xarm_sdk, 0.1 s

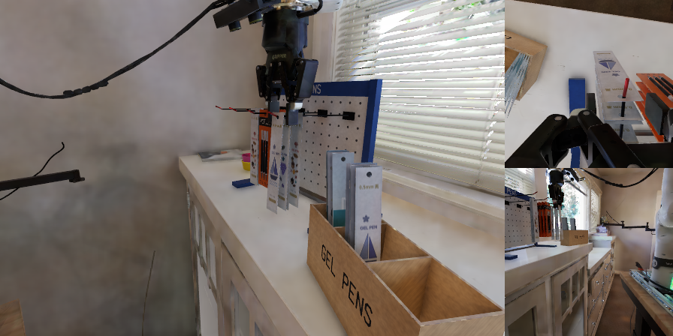R 538 -139 225, -1 0 -100, 21 98 0, 50. Camera 163 -463 272, 66 70 -27, 73 -68 0
arm.set_servo_cartesian([538.0, -138.7, 225.3, -179.8, -0.3, 167.6])
arm.set_gripper_position(485)

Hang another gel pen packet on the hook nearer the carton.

arm.set_servo_cartesian([532.9, -138.3, 226.2, -179.8, -0.3, 167.6])
arm.set_gripper_position(479)
